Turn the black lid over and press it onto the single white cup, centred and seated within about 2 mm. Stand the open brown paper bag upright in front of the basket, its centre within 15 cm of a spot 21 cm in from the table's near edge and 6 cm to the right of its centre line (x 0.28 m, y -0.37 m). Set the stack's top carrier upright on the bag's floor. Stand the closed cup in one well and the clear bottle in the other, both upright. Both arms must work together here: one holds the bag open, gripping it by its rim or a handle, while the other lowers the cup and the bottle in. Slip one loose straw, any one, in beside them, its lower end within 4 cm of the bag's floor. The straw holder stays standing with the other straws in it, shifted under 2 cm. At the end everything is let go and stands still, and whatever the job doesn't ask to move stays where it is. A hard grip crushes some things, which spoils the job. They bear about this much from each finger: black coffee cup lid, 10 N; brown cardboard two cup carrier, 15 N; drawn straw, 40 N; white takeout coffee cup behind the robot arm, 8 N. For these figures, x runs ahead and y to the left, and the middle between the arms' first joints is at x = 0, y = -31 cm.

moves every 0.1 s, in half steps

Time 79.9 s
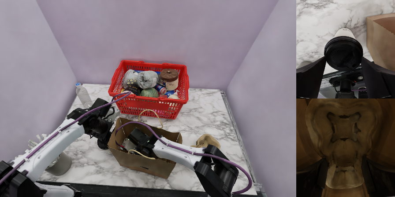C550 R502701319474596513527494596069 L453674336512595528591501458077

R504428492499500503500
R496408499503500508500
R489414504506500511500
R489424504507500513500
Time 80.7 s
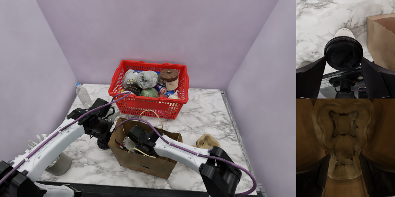C550 R503694318475596512527495596069 L453674336512595528591501458077

R491456503503500509500
R494468500503498508500
R496484499
hold
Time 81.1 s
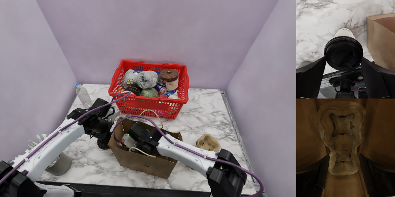C550 R502688318472595515528493596069 L453674336512595528591501458077

R499508498
R499508498
R500508500
R500508500
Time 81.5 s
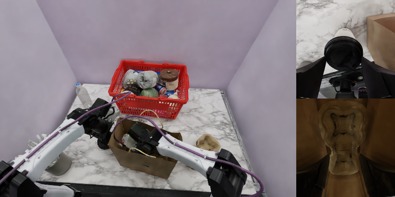C550 R502688318471595514528494596069 L453674336512595528591501458077

R500508500
R500508500
R501506502
R501506502
R500506500
R501506502
R501506502
R501506502
R500504500
hold
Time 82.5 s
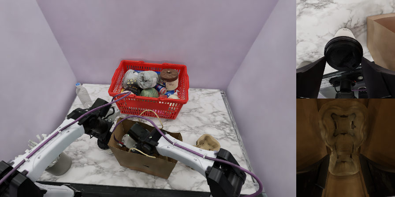C550 R502689318472595513527495596069 L453674336512595528591501458077

hold
hold
R511468490497502499468
R522434477494500496468
R523398475494500500477
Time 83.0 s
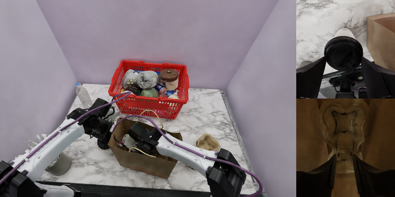C550 R503687317473596512527496596037 L453674336512595528591501458077

R518370479498500507500
R517358477500500513500
R519356476501500515500
R518360474500500517500
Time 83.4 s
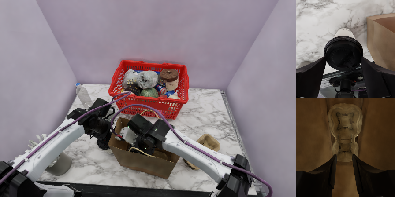C550 R502668316466593513526496596036 L453674336512595528591501458077

R518366472498500518500
R518368472497498522500
R517364475499500526500
R518362479501500532500
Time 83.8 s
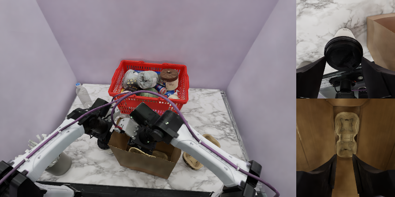C550 R500650315456589513525498597036 L453674336512595528591501458077

R518358479502500535500
R530362483504506535500
R540364488508514533500
R556376491512524528500
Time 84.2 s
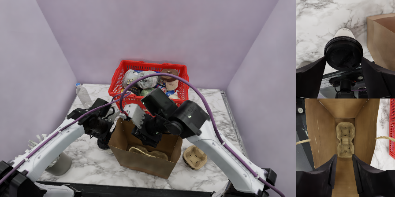C550 R502631316442579519529498596036 L453674336512595528591501458077

R565384492513534525500
R573406491512544517500
R578422493512552511500
R579450495510558503500
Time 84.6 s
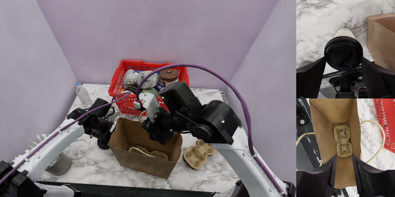C550 R510618316439572533544496590036 L453674336512595528591501458077

R578470498508562499500
R574484499509564497500
R569494497509564497500
R564502496509564497500
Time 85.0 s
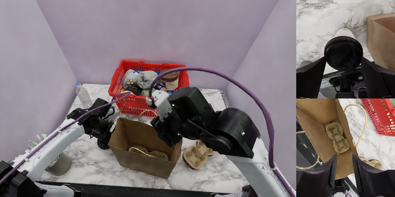C550 R517616315449571548563493577036 L453674336512595528591501458077

R565504502510566499500
R563502505513566500500
R561500506515566501500
R561500506518564502500
